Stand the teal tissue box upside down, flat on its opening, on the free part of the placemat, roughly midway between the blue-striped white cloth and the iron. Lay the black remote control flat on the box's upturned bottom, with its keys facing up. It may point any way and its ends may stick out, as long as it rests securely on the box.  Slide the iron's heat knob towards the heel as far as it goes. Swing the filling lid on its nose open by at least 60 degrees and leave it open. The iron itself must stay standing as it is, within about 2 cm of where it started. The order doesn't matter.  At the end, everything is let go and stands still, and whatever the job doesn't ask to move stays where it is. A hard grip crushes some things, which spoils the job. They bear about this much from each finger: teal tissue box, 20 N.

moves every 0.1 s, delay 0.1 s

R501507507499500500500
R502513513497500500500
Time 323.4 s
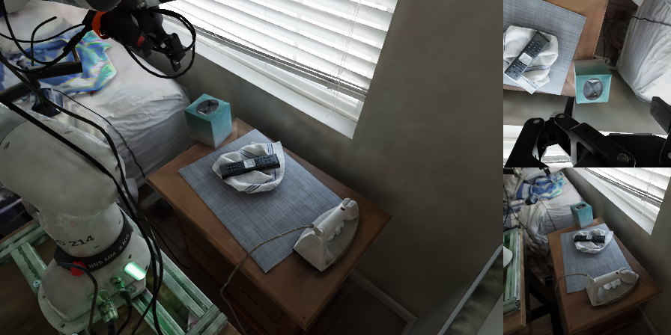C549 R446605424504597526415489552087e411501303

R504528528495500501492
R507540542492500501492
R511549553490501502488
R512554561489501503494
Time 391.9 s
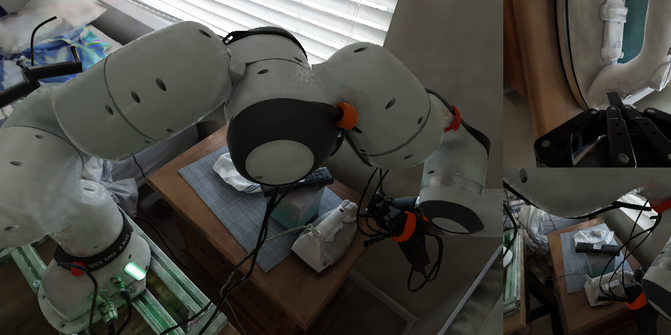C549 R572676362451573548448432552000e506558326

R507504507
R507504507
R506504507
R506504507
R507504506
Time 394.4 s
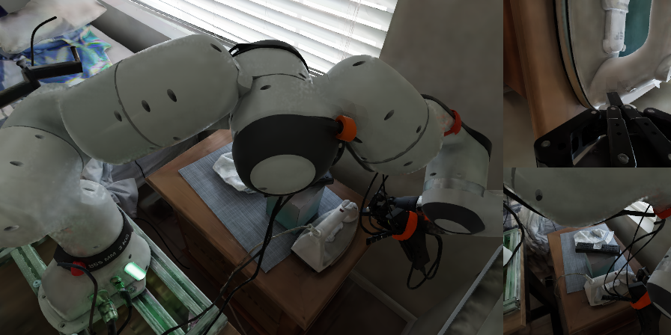C549 R573678364450572549450430552000e507562326

R493499501500504499500
R496498502501504499500
R498497502501503498500
R500497502501503498500
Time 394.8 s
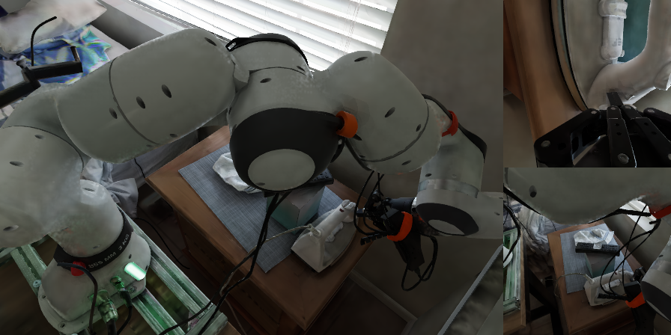C549 R571678364451572549451431553000e506559325

R501498503
R501498503
R501499504
R501499503
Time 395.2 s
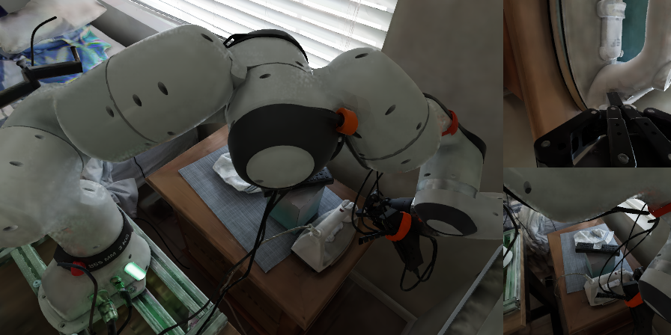C549 R572678364452572550452431554000e506558325

R501499502
hold
hold
hold
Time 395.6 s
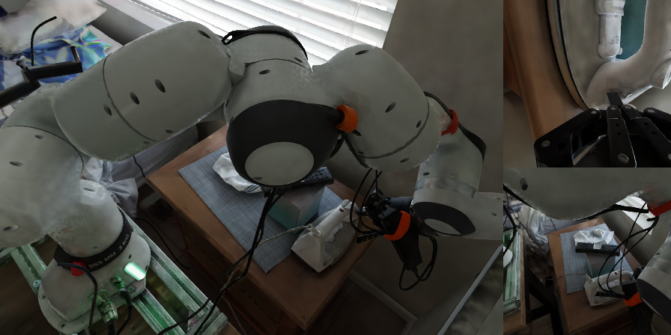C549 R572677364453572551452431554000e506557325

R499500501
R498498502
R497497503
R496496504
R496497503
R497498502
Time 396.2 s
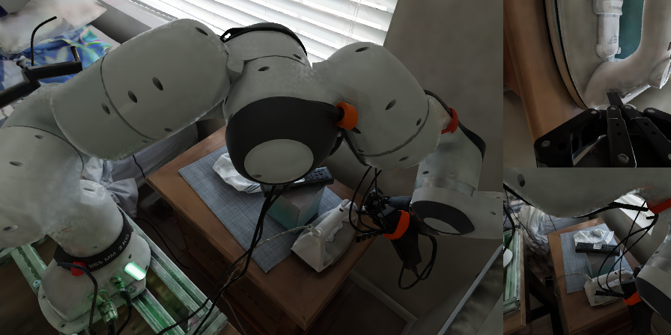C549 R571677365454572551451431553000e506556325

R498499502
R498499502
R499500502
hold
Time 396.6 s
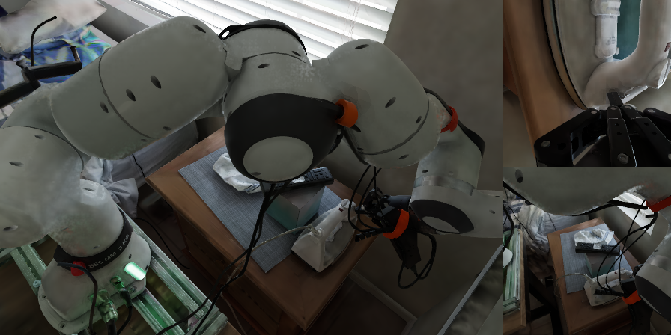C549 R571676365453572551451431553000e505556325

hold
hold
hold
hold
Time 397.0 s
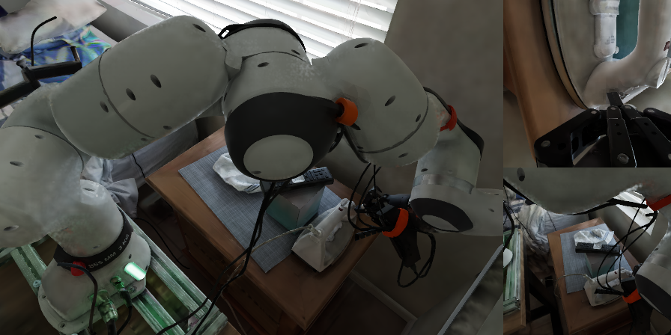C549 R571676366453572551451431553000e505555326

R499499500
R499498501
R498496502
R498495503
R498496503
R498497501
R499498500
hold
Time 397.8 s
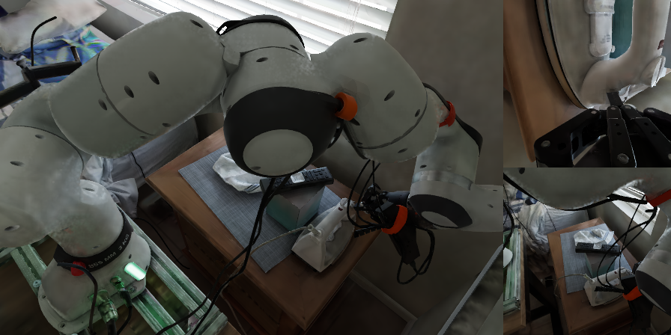C549 R570675367453572551451431553000e505554326

R501499498
R501499498
R501500498
R501500498
R501500498
R501500498
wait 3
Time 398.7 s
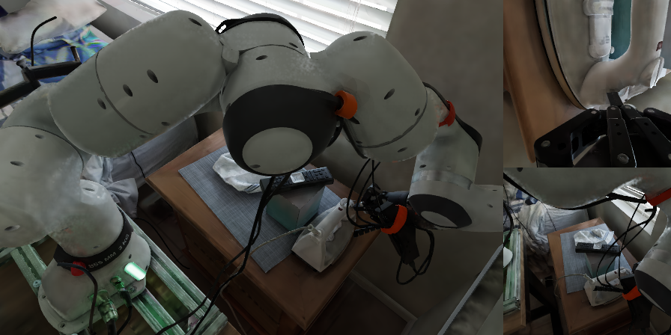C549 R570675366453572551451431554000e505554326

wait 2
R500498502
R500497504
R499496506
R498495508
R496494511
R495494513
R493495515
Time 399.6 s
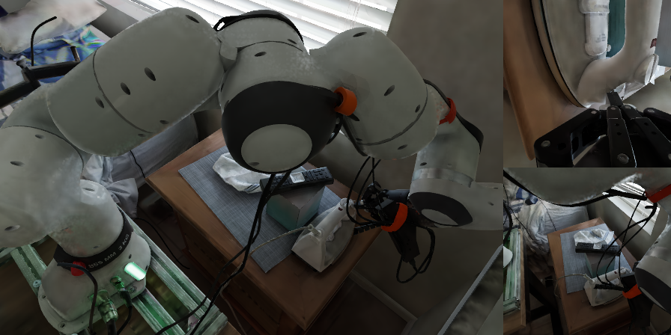C549 R570673368454572551452431554000e504552327

R491496516
R490497517
R489498517
R495495511
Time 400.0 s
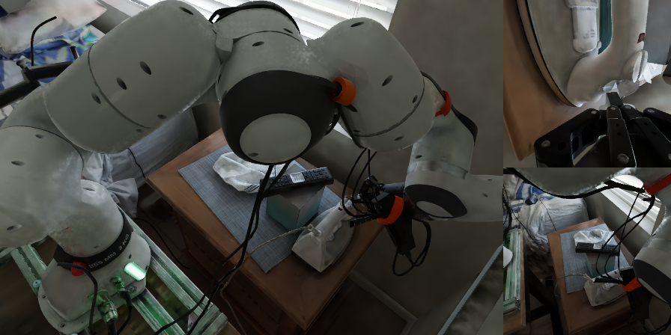C549 R568672372453572551452431554000e504550328

R502491504
R510486497
R515483492
R513487492
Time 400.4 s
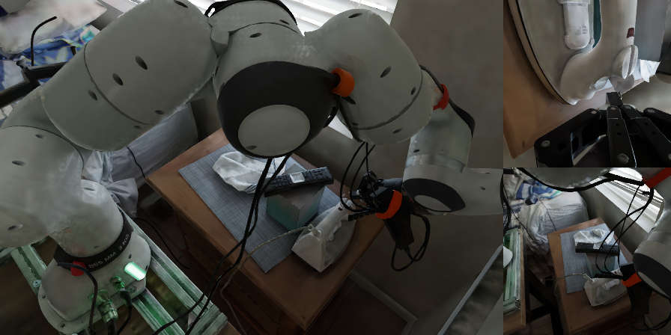C549 R569670372455573551451432554000e503549328

R508491494
R504496496500498502500
R501499499500497503500
R500499500500497502500
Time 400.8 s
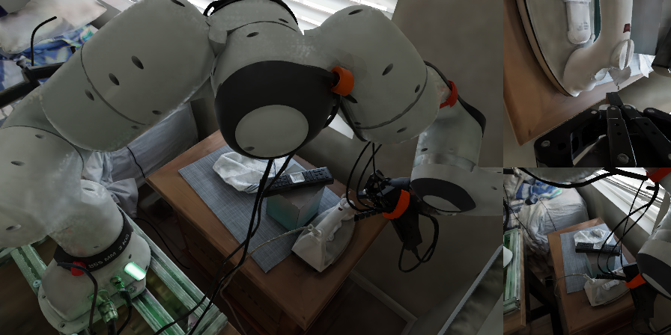C549 R571668371455573552451432554000e503548327

R501500499500497502500
R502502499
R502504498
R502506498
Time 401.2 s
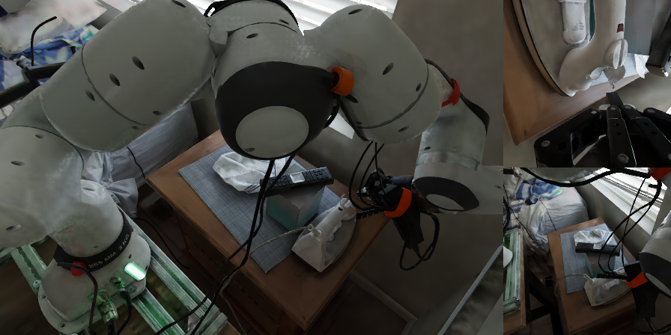C549 R571666371453572552452430553000e503549327

R501505498
R501503499
hold
hold
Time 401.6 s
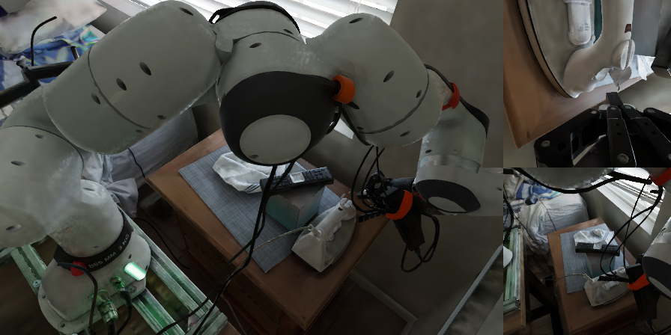C549 R571668371453572551451431553000e504551327

R500498500
R499498500
R498499500
R498499500
R498499500
R498499500
R498499500
R498499500
R498499500
R498499500
R498499500
R498499500
R502494496
R506488493
R512480486500500500514
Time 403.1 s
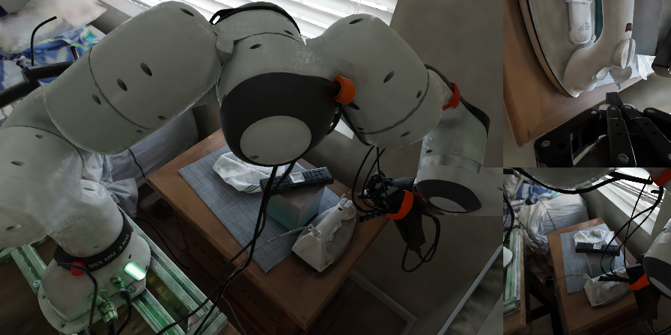C549 R572667370453572551451431553000e504551327

R519473480
R521473479500501500516
R521477480500501500506
R518483483500501500522
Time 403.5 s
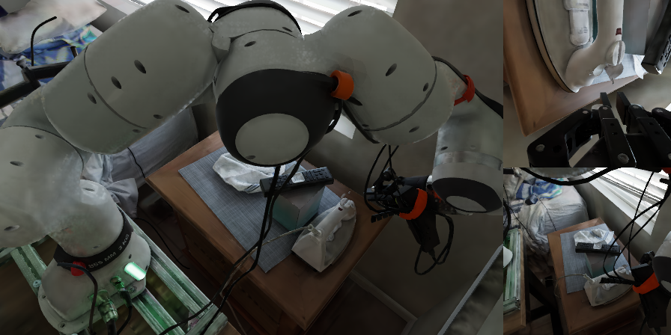C549 R575660365453572550451431554019e503550325

R515488486501500500517
R514491488501500500533
R513493489501500500523
R514494489500500500533
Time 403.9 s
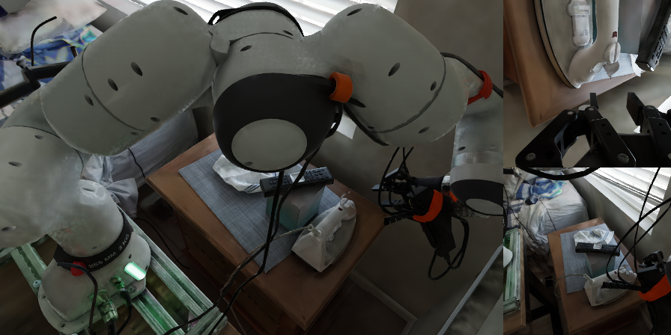C549 R578655361453572550452431554049e503550323

R514495489500500500524
R513497491501500500525
R513499492501500500515
R511502494501500500510
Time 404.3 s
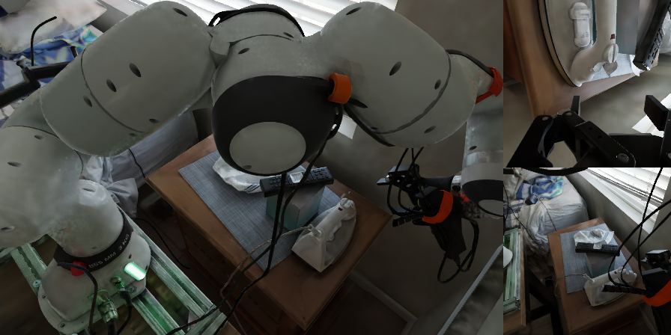C549 R580652358453573550452431554084e503550323

R511504496
R509505498
R509505499
R508505499
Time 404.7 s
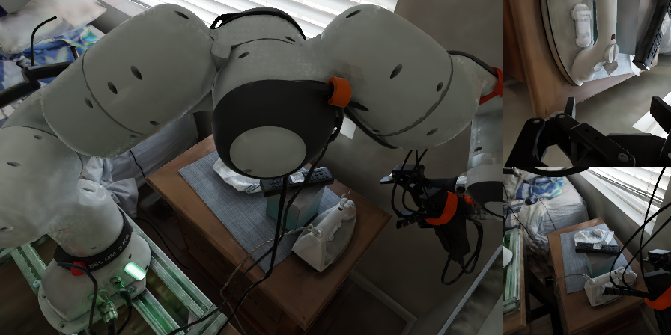C549 R580652357453573550452431554087e504551322

R508505499
R508504499
R507502499
R506500499
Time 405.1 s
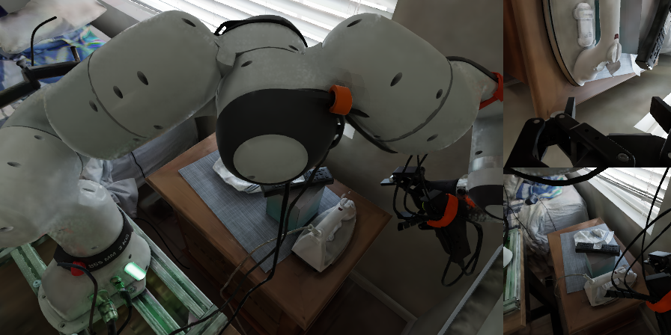C549 R581654357452572550452431554087e505553322

R504498500
R502497501
R500497502
R499498502
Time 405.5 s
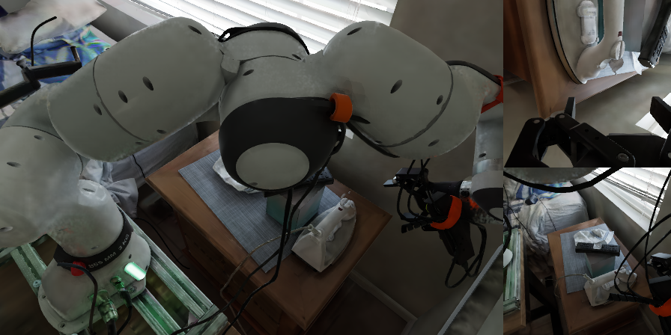C549 R583653357453572551451431554087e505554322

R498499502
R498500501
R498500500
hold
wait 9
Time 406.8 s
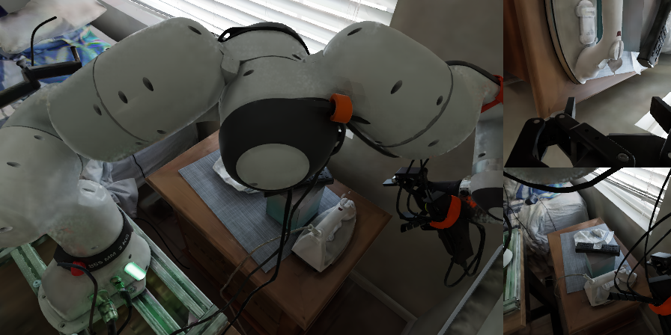C549 R582654357453572551452431553087e505554321

hold
hold
hold
hold
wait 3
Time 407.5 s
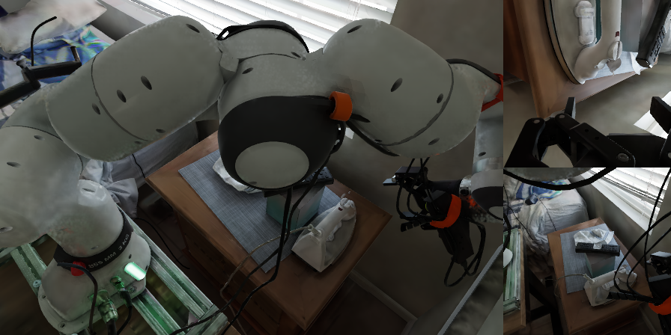C549 R582653357453572551452431553087e505554321

hold
hold
hold
hold
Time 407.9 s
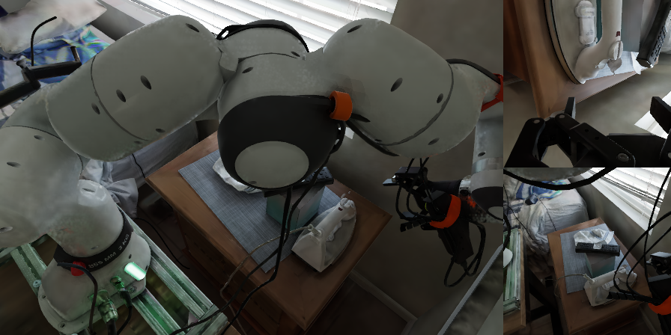C549 R582653357453572551452431554087e505554321

done
